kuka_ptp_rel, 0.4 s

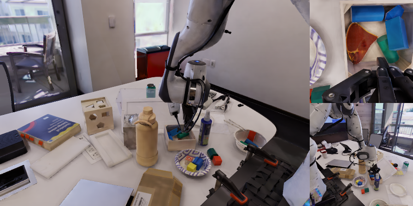R joints 11 45 -15 -127 53 176 74, 510 -125 91, 12 -10 -99, 79 -60 16, 0. Camera 35 516 639, 65 -60 -47, -67 -75 2

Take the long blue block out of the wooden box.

PTP_REL {A1 2.58, A2 5.77, A3 -5.41, A4 6.83, A5 -2.18, A6 -15.73, A7 16.71}
GRIP(0.0)
